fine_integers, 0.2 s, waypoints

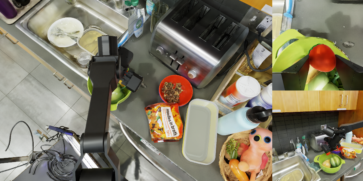R 372 277 127, 42 19 -89, 11 -98 -16, 36. Camera 173 35 742, 26 23 -94, 61 -79 -2
37171,27743,12726,-28859,-1014,-6593,3588

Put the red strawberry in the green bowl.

37544,29959,9216,-29076,-1753,-6663,2850
